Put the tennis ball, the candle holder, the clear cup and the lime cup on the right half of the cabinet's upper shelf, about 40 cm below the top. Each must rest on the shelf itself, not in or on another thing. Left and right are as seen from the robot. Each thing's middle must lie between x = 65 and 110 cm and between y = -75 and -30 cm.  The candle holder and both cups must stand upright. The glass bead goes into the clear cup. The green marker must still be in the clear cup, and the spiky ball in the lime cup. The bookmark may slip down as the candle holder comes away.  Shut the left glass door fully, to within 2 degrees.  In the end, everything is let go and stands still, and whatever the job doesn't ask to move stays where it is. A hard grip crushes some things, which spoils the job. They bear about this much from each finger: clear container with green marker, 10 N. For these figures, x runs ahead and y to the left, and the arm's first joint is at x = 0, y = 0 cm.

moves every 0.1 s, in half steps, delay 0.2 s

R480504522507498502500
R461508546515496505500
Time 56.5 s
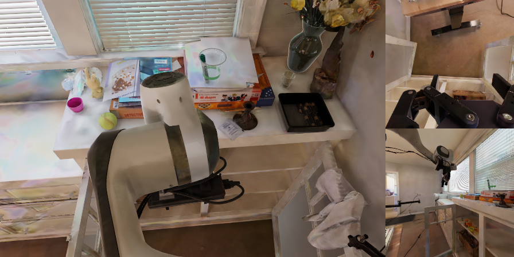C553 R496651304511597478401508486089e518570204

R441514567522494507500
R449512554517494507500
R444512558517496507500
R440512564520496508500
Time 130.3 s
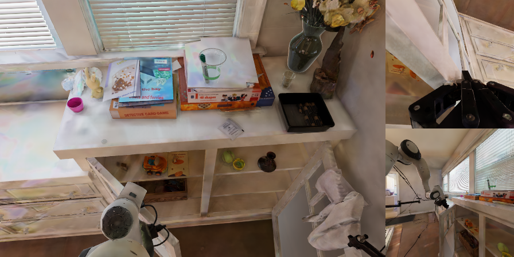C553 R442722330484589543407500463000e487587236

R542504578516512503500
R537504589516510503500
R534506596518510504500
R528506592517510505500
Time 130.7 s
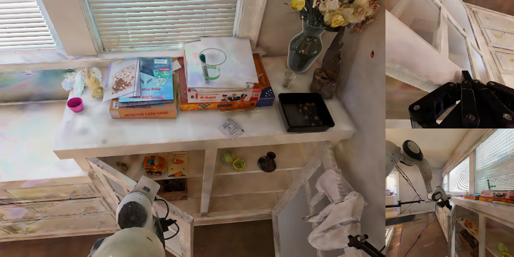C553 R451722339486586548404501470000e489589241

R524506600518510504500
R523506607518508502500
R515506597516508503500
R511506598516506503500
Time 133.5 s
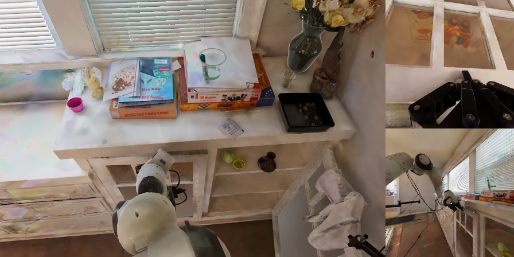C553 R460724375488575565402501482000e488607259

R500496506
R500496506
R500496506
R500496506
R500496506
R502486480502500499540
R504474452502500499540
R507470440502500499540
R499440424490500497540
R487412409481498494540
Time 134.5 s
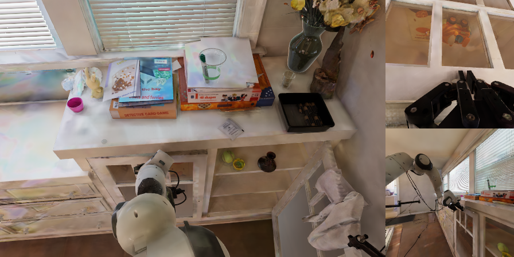C553 R459723375488574566402500481016e487606258

R468378414470494492539
R454358419461492491530
R448348425457490492521
R448350431457490492513
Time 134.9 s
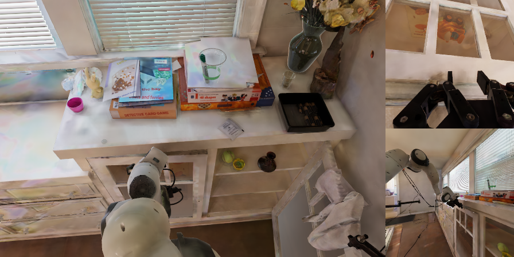C553 R455712370488577563402503479051e487598250

R441362447455492493500
R435376461454494491500
R430404482456502490500
R426426501458506489500
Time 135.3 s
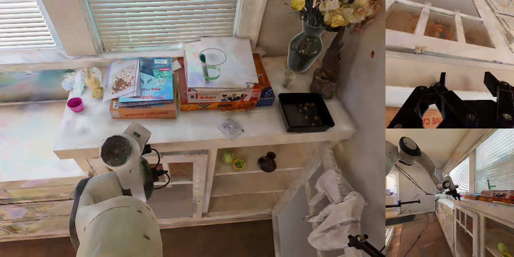C553 R445689366488587547404501474068e488587237

R427456515464512489500
R426478526469514490500
R445500524476510493500
R447508523479510495500
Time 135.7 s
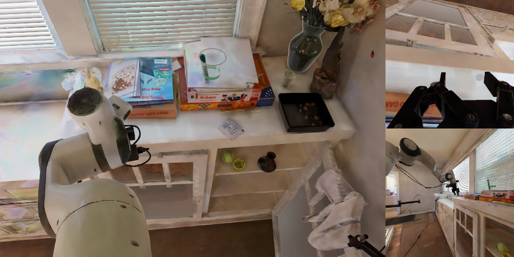C553 R435674366492595532403500476068e487588238

R451508517478510497500
R453502510480508498500
R453498506482506502500
R456496501482506502500
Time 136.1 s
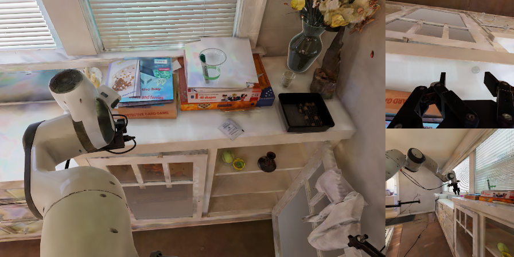C553 R429674372498597525402503482068e480597246

R458498496482506502500
R459496493484504503500
R461498492486502503500
R463498490486502503500
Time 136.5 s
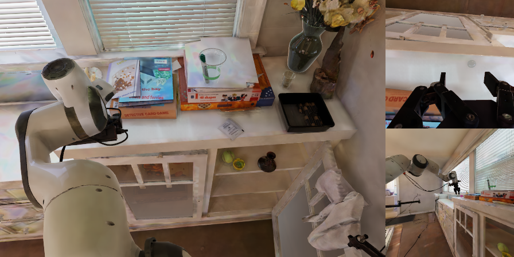C553 R426673375500598521401503485068e478606252

R462498488484502503500
R465500485486502503500
R468500482489500504500
R471502478489498504500
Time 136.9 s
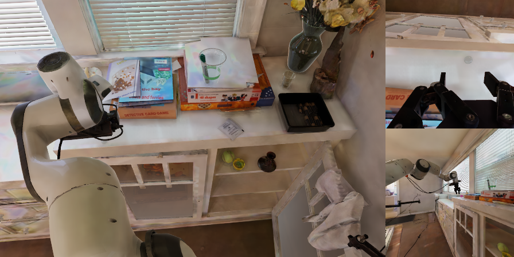C553 R424672377501598518401504488068e477613257

R474502473489498504500
R477500470489498506500
R479500469489498506500
R482500472491498503500
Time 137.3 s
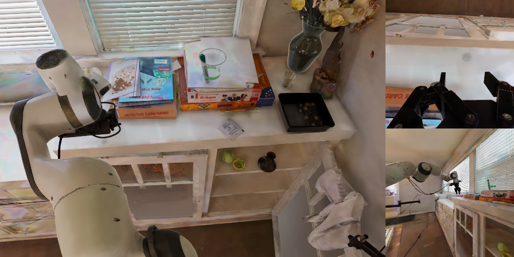C553 R423672378502598518401504488068e477618259

R489498481494498502500
R494500489
R498502494
R501502496
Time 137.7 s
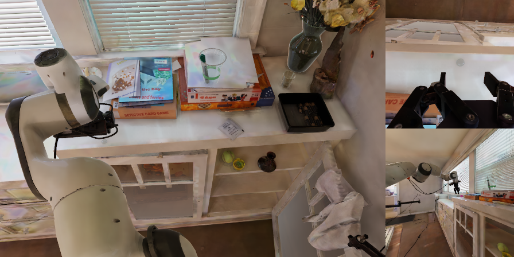C553 R420672375499599514401501488068e477619260

R503502497
R503502497
R506502498
R504500499
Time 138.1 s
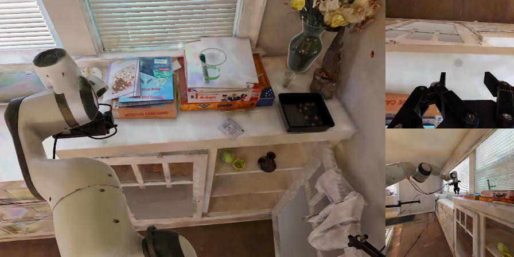C553 R420672375499599514401501487068e476619260

R504498501
R503494501
R503494501
R501494502
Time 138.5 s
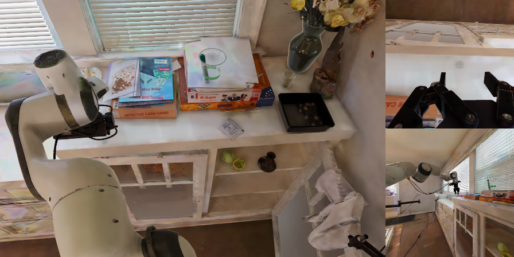C553 R420673374500599513401501488068e476618259

hold
hold
hold
hold
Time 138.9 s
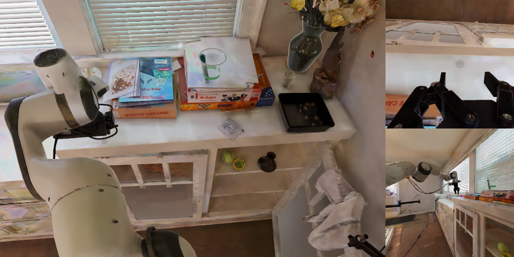C553 R420672374500599513401501488068e476617259

hold
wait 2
R501526504
R501546504
R501550504
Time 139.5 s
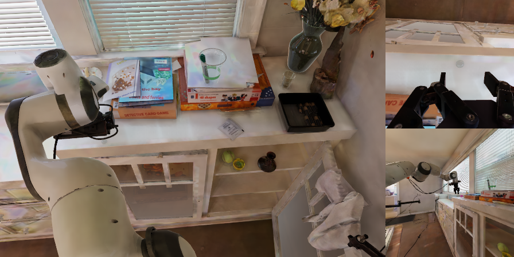C553 R420672375499599514401501487068e476617259

R501550502
R501542502
R499538503
R499534503
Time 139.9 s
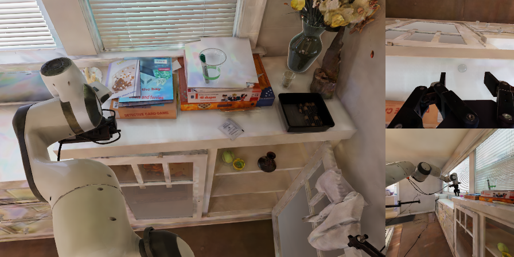C553 R421678375500599514401501487068e476617258

R499530503
R497520503
R497518503
R495518504
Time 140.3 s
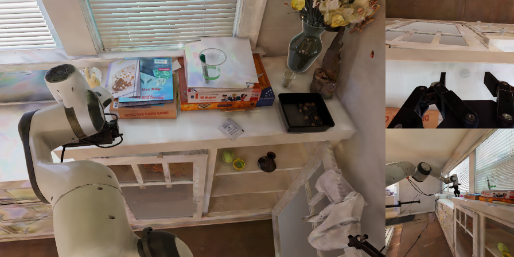C553 R421684375500599514401502487068e475617258

R495522504
R494524502
R492520503
R492514503
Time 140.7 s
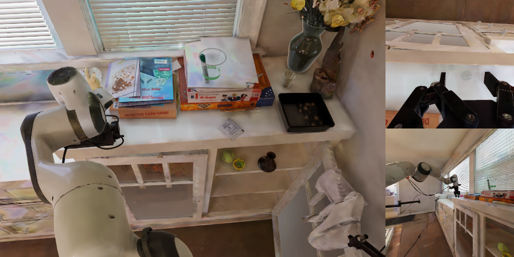C553 R421685375500599514401502487068e475617258

R492508503
R493506505
R493506505
R493506505
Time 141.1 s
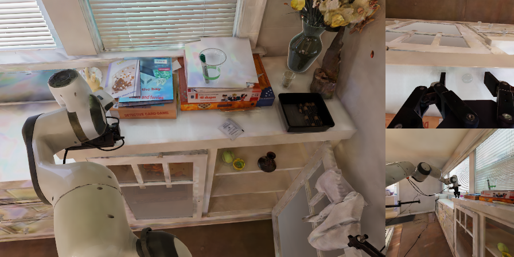C553 R421687375500599514401502487068e475617258

R495504504
R495504504
R498502505
R498500505
R499498504
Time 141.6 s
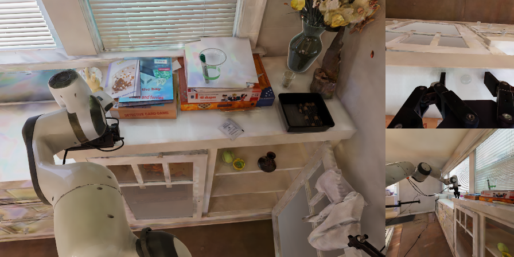C553 R421688375500599514401501487068e475617258

R499496504
R501498504
hold
hold
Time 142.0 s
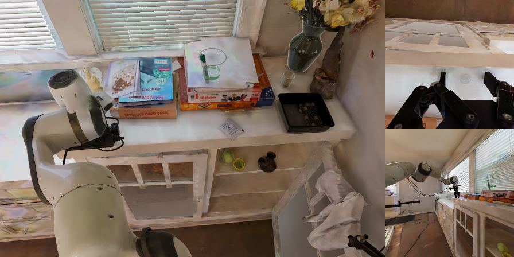C553 R420688376499599514401501487068e475618258

hold
hold
hold
hold
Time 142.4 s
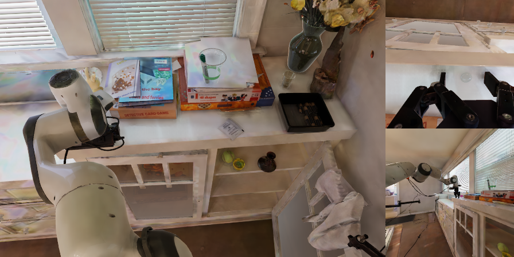C553 R421688376499599514401501487068e475618259

R501498497499500498460
R501500497497500499460
R501500497497500499460
R501500497497500499460
R501502497500500500460
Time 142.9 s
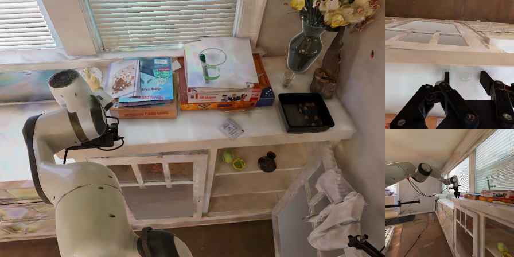C553 R420688376499599514401501487051e475619259

R501504496500500500462
R501506496500500500472
R499508496500500500481
R501508496500500500483
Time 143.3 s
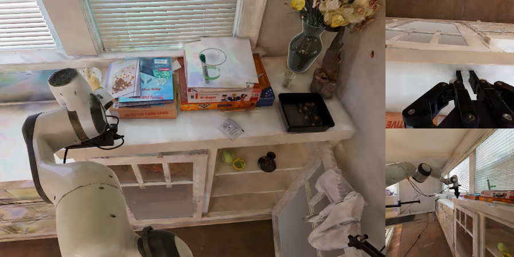C553 R421687376499599514401501487018e475619259

R501506496500500500483
R501508496500500500483
R501506496
R501506496
R501506496
R501506496
R501508496
R501506496
R501506496
R501506496
R501506496
R501506496
R502470495
R505436496
R532408501504500501490
R560384507509502501490
R588390509511502500490
